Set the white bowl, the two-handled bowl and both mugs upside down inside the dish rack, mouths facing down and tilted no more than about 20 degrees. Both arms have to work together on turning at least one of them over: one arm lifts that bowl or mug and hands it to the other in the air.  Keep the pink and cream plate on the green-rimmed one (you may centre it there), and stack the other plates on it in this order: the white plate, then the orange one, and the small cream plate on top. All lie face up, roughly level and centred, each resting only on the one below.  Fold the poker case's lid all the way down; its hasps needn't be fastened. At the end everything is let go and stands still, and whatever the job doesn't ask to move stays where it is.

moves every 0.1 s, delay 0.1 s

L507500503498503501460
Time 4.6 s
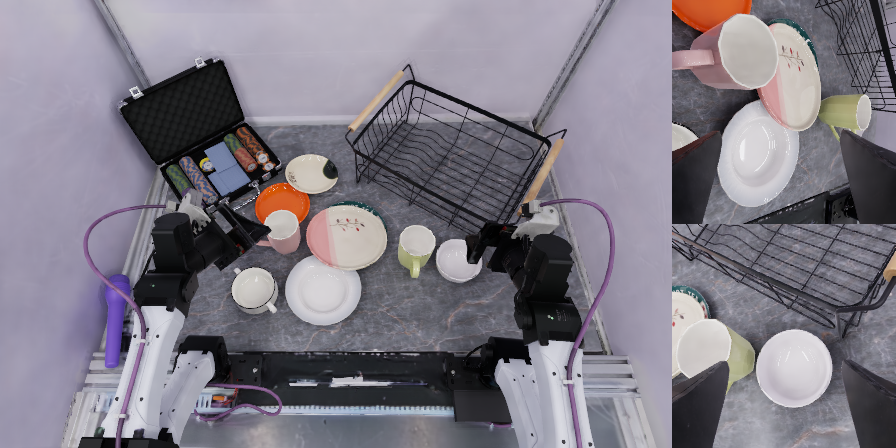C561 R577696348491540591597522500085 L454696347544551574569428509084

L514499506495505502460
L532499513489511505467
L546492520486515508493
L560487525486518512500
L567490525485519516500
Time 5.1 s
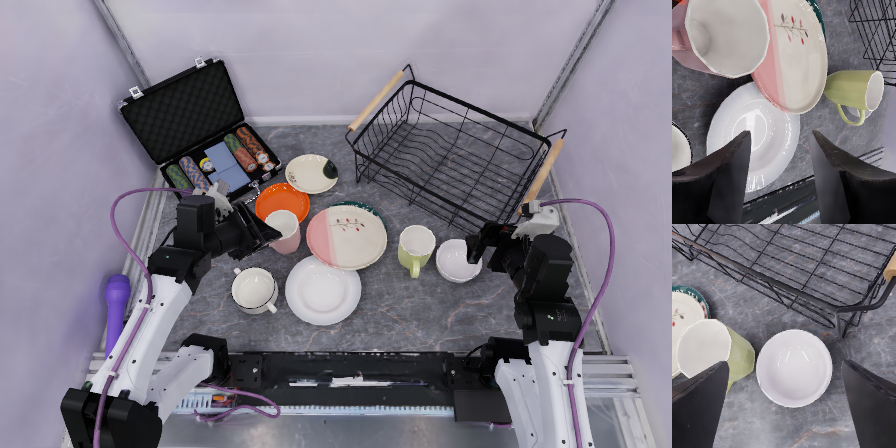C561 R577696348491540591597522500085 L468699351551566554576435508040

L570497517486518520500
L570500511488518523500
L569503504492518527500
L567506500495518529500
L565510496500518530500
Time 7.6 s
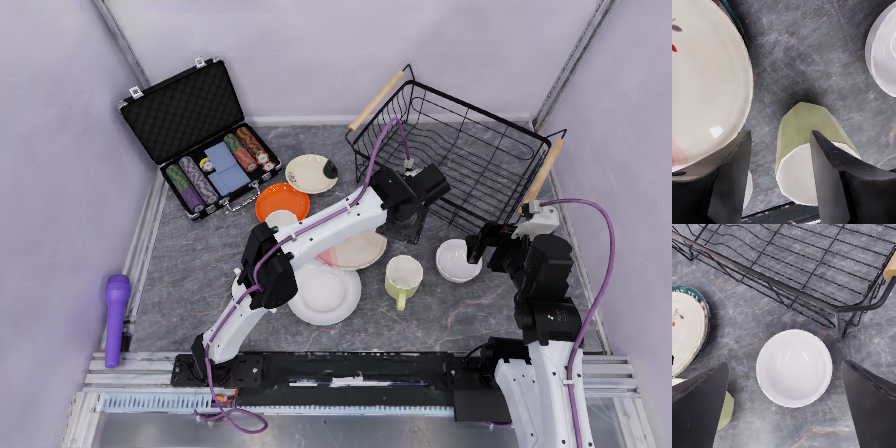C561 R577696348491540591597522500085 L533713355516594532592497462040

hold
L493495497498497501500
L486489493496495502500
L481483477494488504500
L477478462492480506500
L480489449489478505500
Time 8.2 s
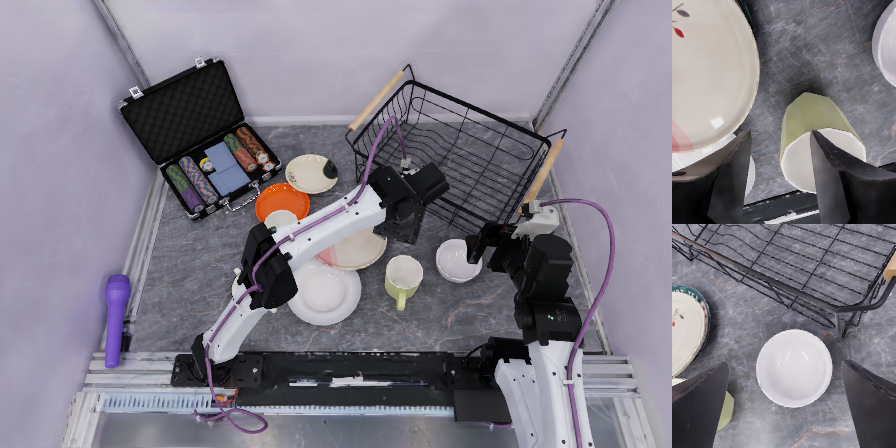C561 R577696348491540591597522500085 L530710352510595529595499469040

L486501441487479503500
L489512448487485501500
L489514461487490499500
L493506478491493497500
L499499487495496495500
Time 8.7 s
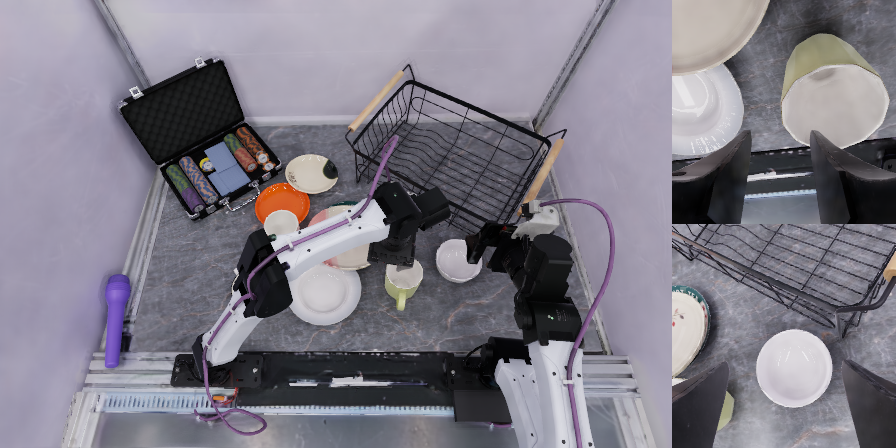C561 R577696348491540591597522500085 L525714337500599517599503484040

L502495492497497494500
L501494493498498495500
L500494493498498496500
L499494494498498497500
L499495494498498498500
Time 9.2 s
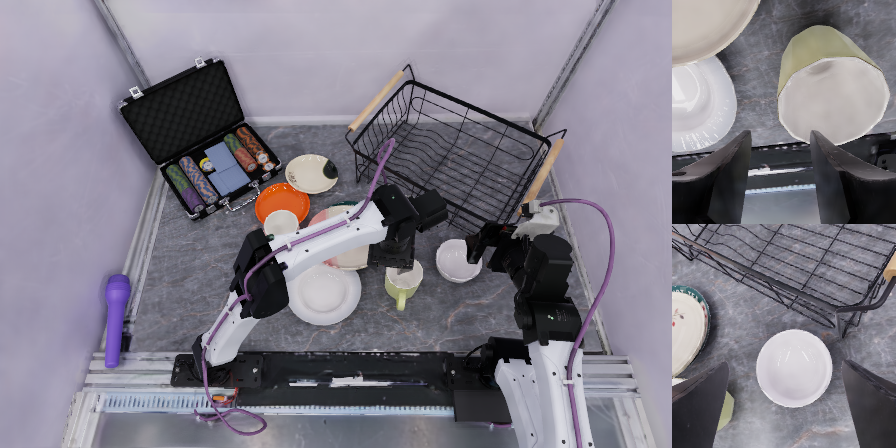C561 R577696348491540591597522500085 L526714336503599516599499486040

L499497496
L499500498
L499502499
L499502500
hold
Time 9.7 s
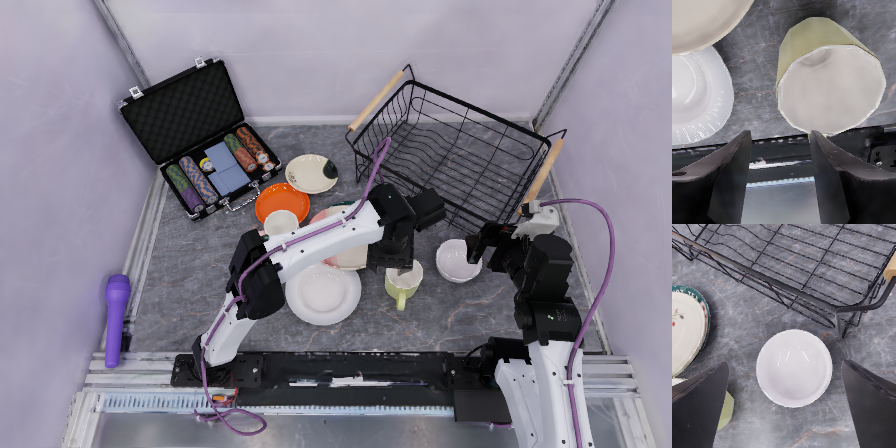C561 R577696348491540591597522500085 L526713335505599515599497487040

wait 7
L499505500
L499508501
L500516502
L502520505
L504524507
L506525509502501497500
L508523510502501496500
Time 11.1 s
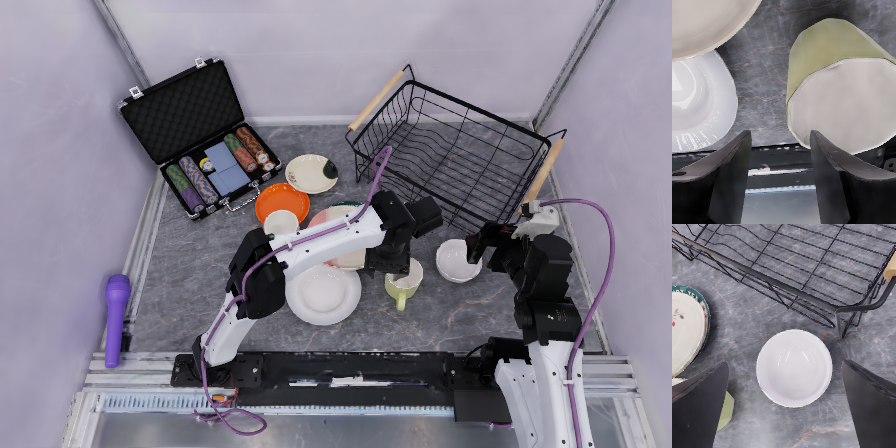C561 R577696348491540591597522500085 L524721335501599513599501488040

L509521510502501496500
L509515510502501496500
L508512508502501497500
L506509506501502498500
L505507504
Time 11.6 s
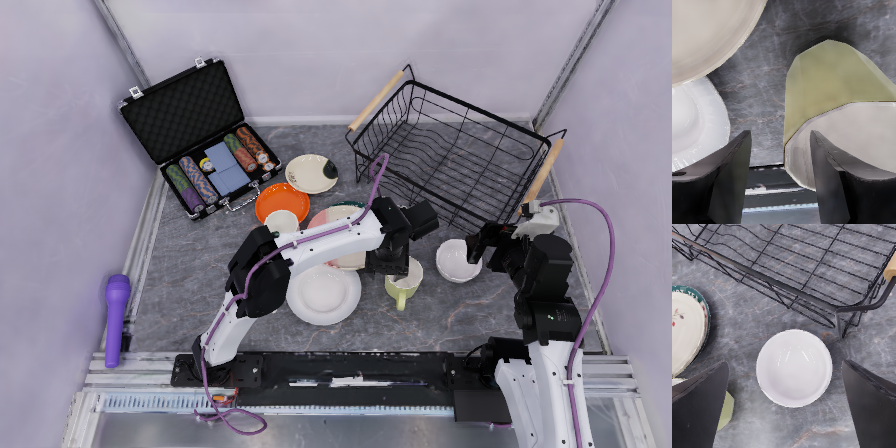C561 R577696348491540591597522500085 L525726337504599514599498488040

L503506503
L502506502
L502506502
L502506502
L501506501
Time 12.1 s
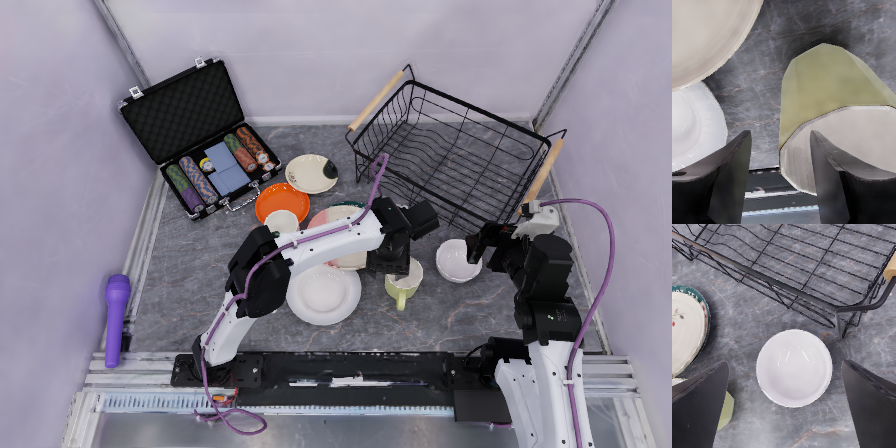C561 R577696348491540591597522500085 L526726337505599515599497487040

L501506500
L501506500
L500505499
L500503499
hold
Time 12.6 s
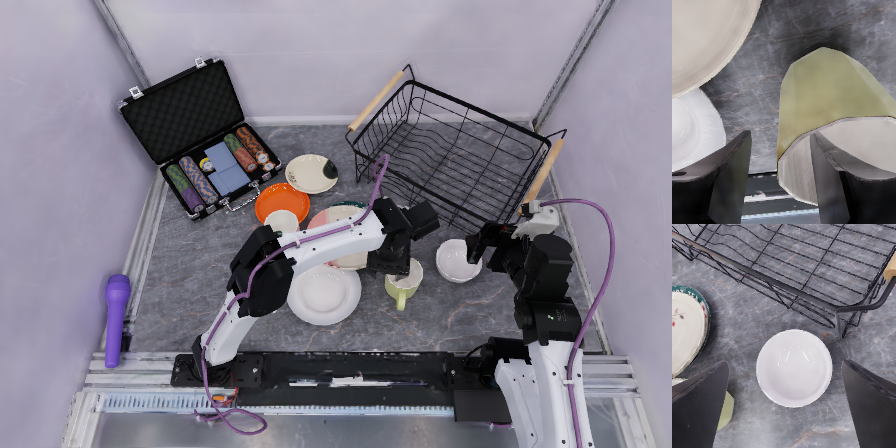C561 R577696348491540591597522500085 L526728338504599514599498486040

hold
hold
L500499500501499500460
L500499500501499500460
L500499500501499500474
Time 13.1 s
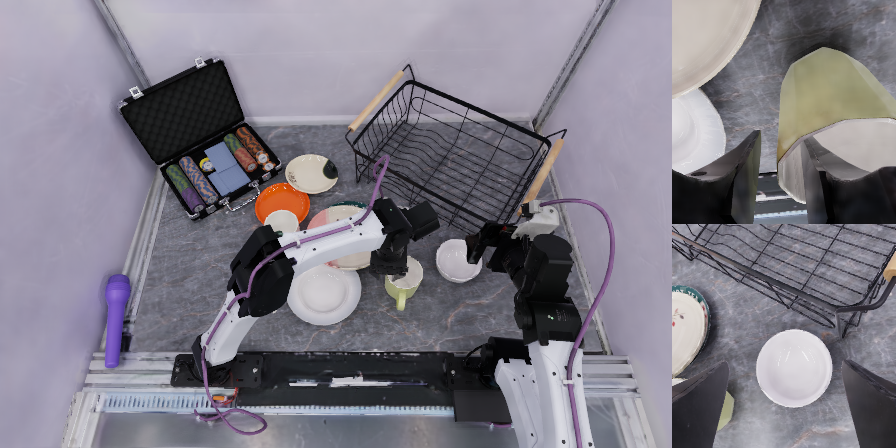C561 R577696348491540591597522500085 L526728338504599514599498486017

L499499500500500500493
L500499500500500500493
L500499500500500500493
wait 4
L500496500
L500493500
R494496503500498503500 L499480501500499499493
R489492506500496506500 L498467502
R476480514501492515500 L495451509498494493493
R462466520503488524500 L494437517497489486493
R451446526506486532500 L487430526495482477493
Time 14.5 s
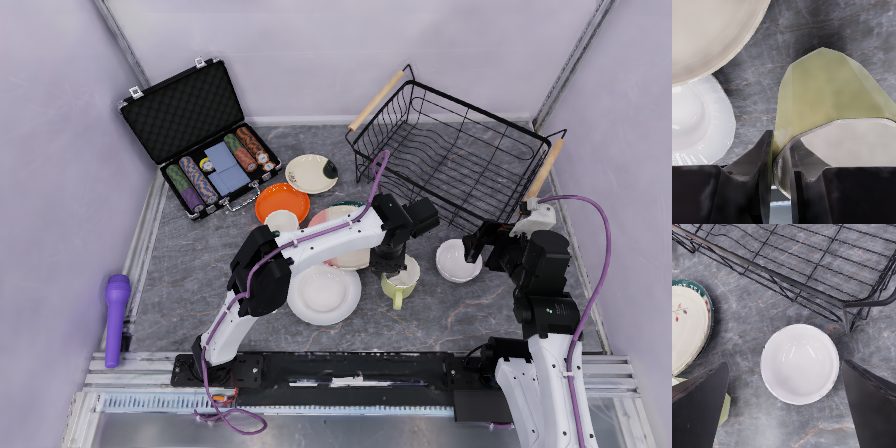C561 R574698349487544589596528500085 L524724338502599512599499488008

R445431529509485538500 L479421531493477471493
R445424528509485541500 L475410531494475464493
R447421525507485543500 L473409528494475461493
R450420522504484543500 L471415523494477459493
R452419519502483543500 L473420523494479457493
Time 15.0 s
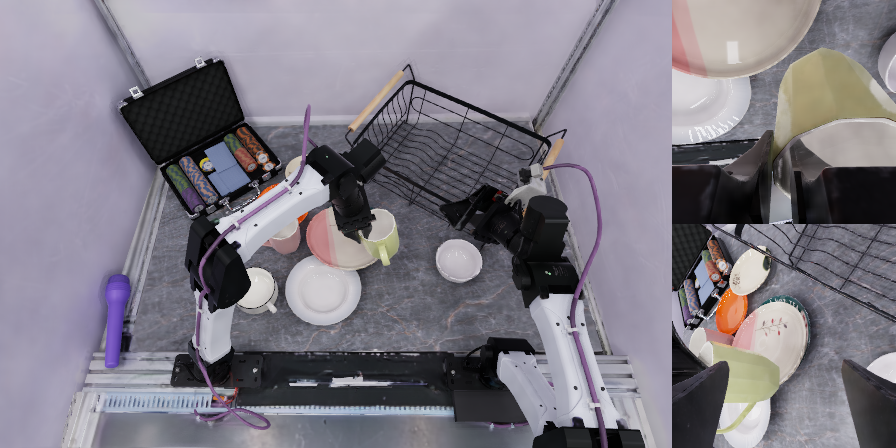C561 R557682361456533584571570510085 L508700353528596510593471524008

R454419516500482543500 L472423525497481454493
R456420514497480542500 L470422529501483452493
R457425514493478540500 L473427537509488451493
R459429514491477537500 L476431545515492451493
R461439512490477532500 L494445553522500453493
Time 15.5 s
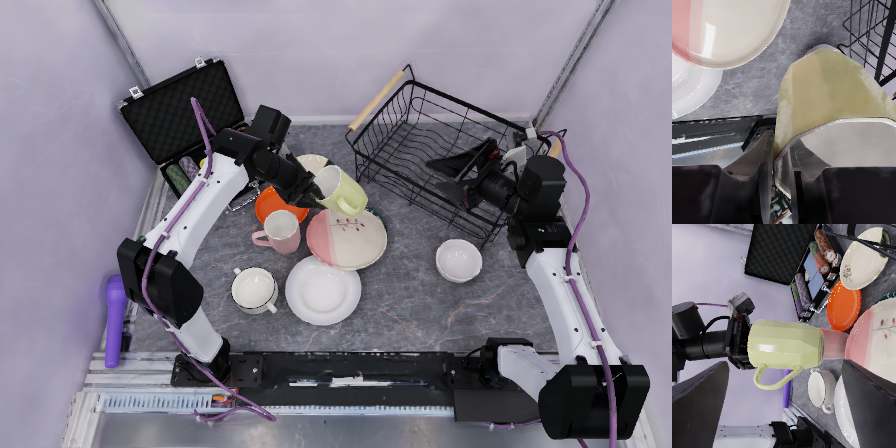C561 R544663372432515572528596507085 L487686366559578520561440552008

R464446510489478528500 L509455559528506456493
R473456504493482520500 L532457553532512459493
R481463500496486515500 L548454548535516461493
R489470494501491509500 L557443531535519461493
R492474492503494505500 L561430515535522461493
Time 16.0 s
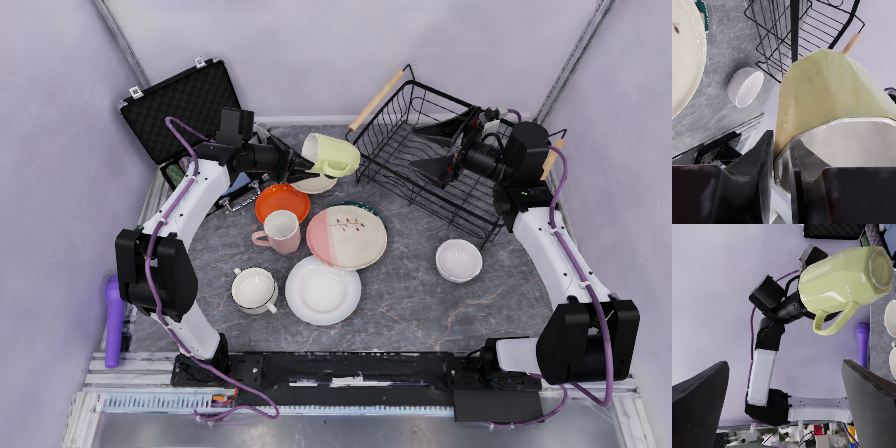C561 R535655377418506558503600494085 L490687387581547535533414539008

R494478493505495503500 L559415493534524462493
R495480494505496502500 L553405478534526463493
R496481495506497501500 L538413471530523469493
R496482495506497501500 L525425471525520475493
R497484496505498501500 L513445476520514483493
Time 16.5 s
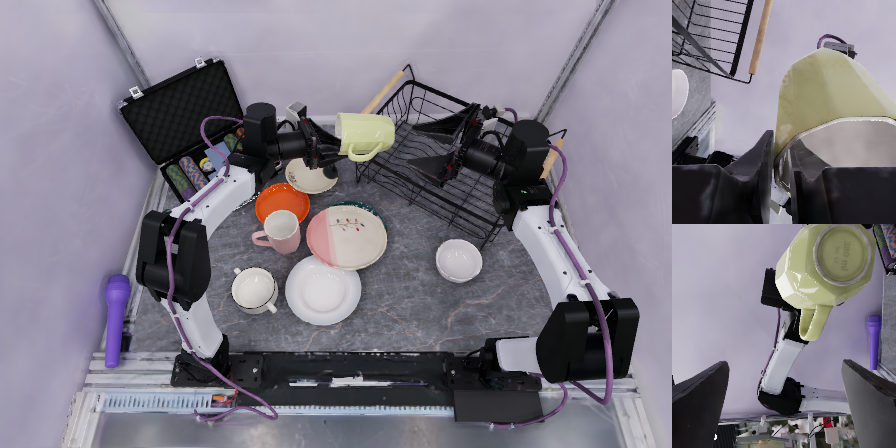C561 R535652376417504556501600495085 L508670386596510525507401514008

R498490497504498501500 L507460483515510488493
R499496498 L504470487512507492493
L504475488511506493493
L504476489510505494493
L504477489511505495493
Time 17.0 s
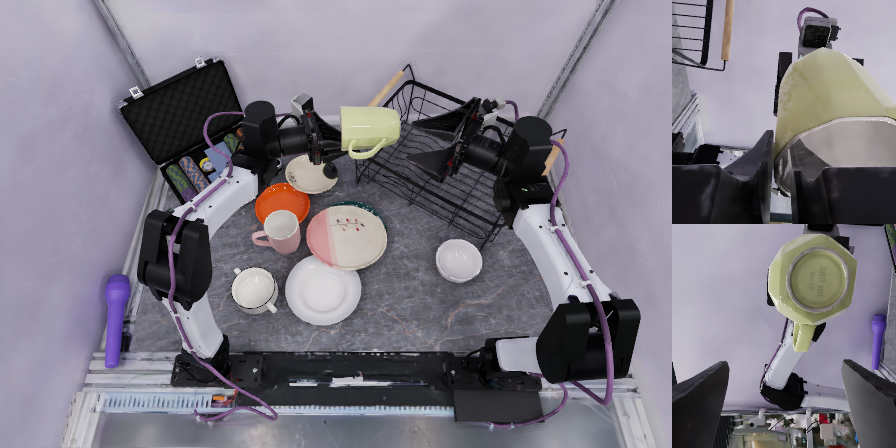C561 R534649375416501554500600499085 L509665385598503521501400509008

L503478490510504495493
L502481493509503496493
L500484496508501497493
L499487499506500498493
L499490501504499499493
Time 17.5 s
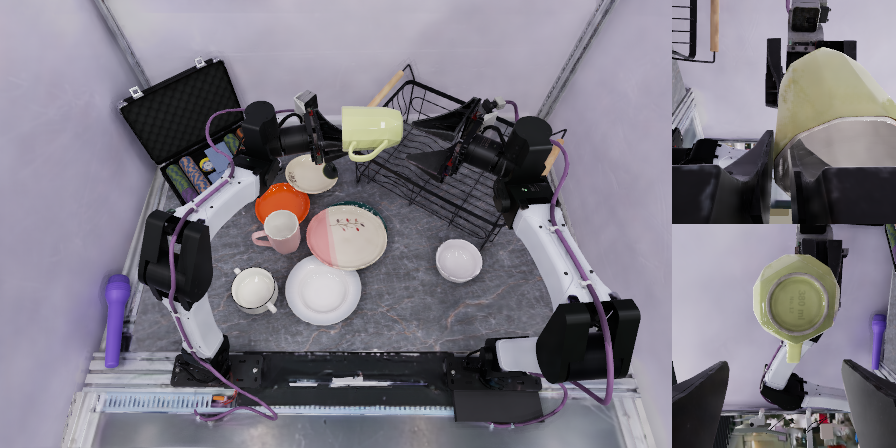C561 R534649375416501554500600499085 L510662382599498516498400503008

L499492501503499499493
L499493501
L499493501
L499494501
L499494501
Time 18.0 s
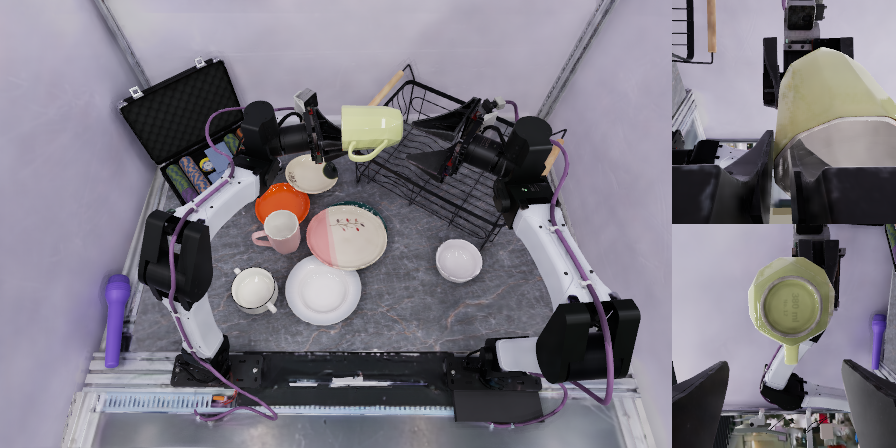C561 R534649375416501554500600499085 L510661382599498516497400502008

L499495501
L499496500
L499498500
hold
hold
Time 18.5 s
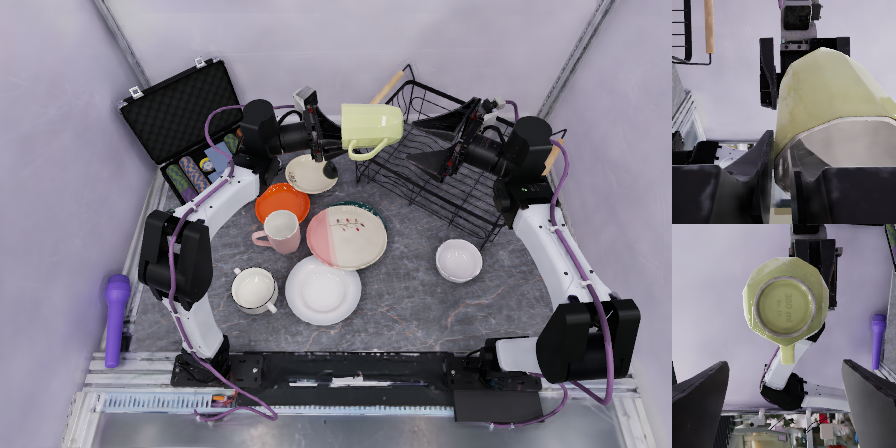C561 R534649375416501554500600499085 L510660382599497516497400501008

R497501502499500499500
R495500503499501498500
R489500507499501497500
R485498513500502496500
R481497518501503496500
R480499521500503497500
R480502522500503497500
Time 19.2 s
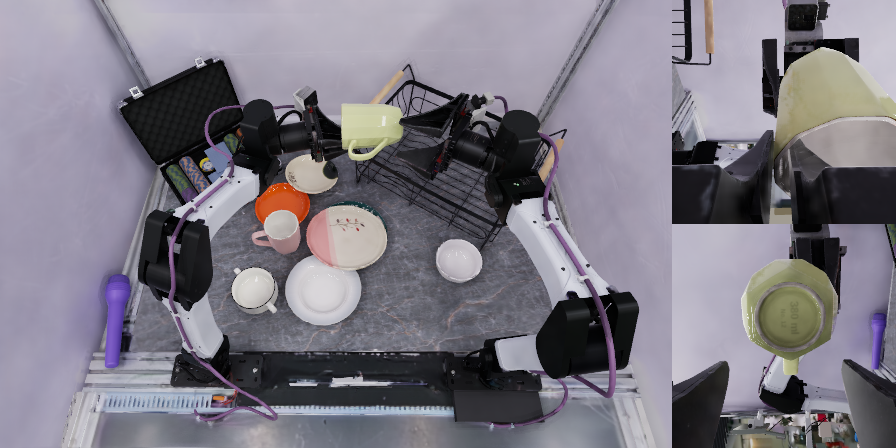C561 R527648377415503553502600499085 L510660382599497516497400500008

R480502523500503498500
R482501522500503498500
R483499520501503498500
R488498517501503499500
R491497514502503499500
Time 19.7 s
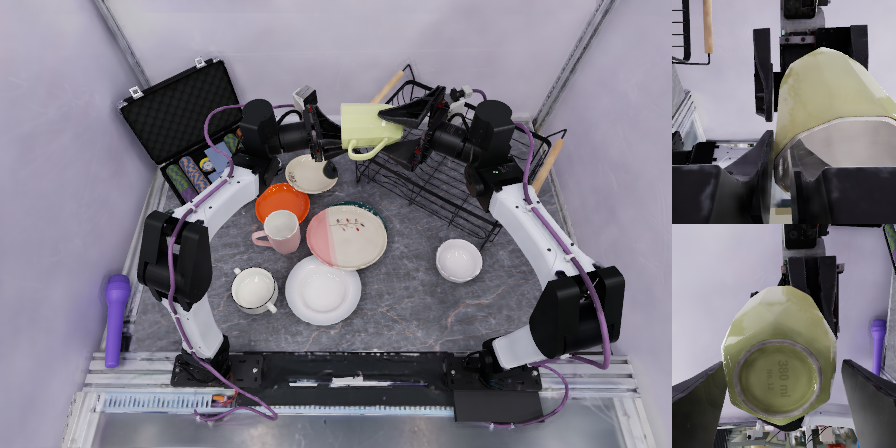C561 R519649383415505553503600497085 L510660382599497516497400500008

R496498510502503499500
R499497508502502499500
R500496506
R501496505
R501496505
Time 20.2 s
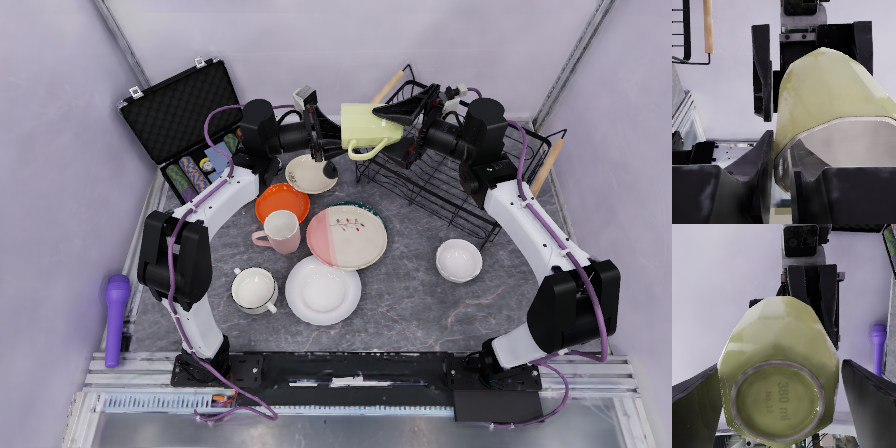C561 R518650384416505554504600496085 L510660382599497516497400500008

R501496505
R501497505
R501500504
R501502502
R501502501
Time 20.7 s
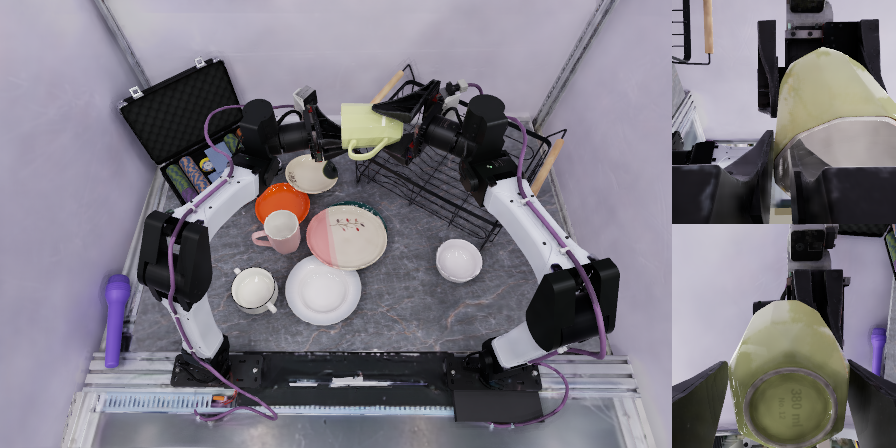C561 R517648385416504555504600499085 L510660382599497516497400500008

hold
hold
R500500500500500500460
R500500500500500500460
R500499500500500500460
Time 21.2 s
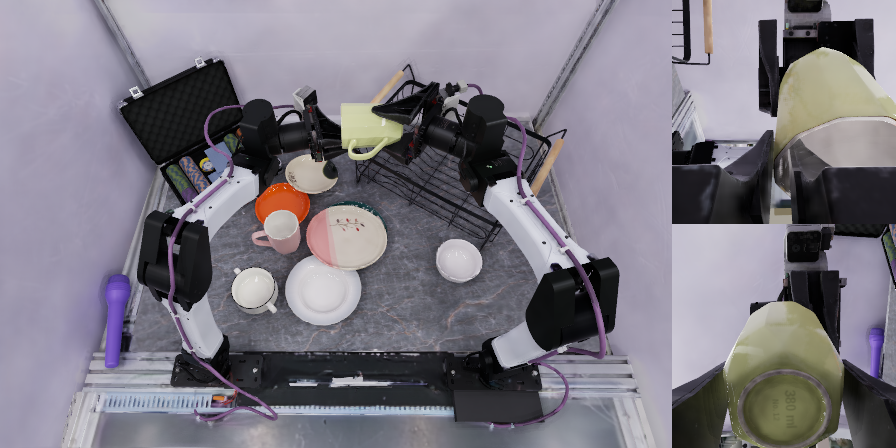C561 R517649385417505555505600498078 L510660382599497516497400501008

R500499500500500500460
R500499500500500500460
hold
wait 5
L500501500500500500533
L500501500500500500533
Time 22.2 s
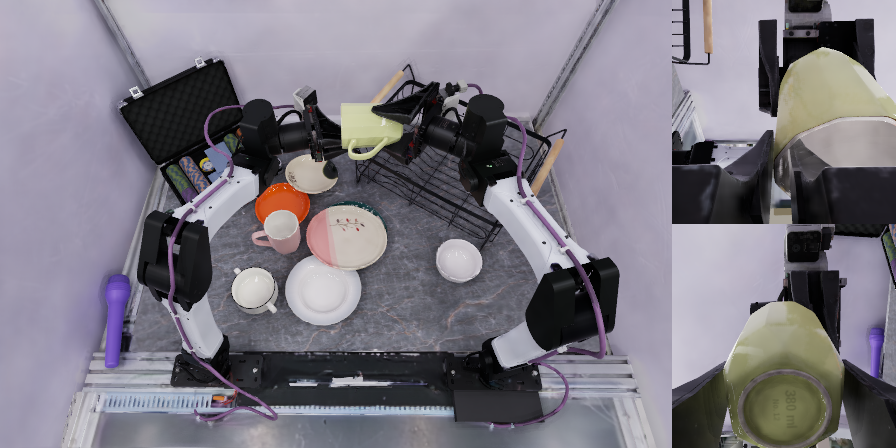C561 R517649386417505555505600498079 L510660382599497516497400501009

L500501500500500500528
R500492498503500502490 L501504501
R500490497504500502490 L501505502
R500490497504500502490 L501505502
R501490498504500502490 L501505502
R501490498504500502490 L501505502
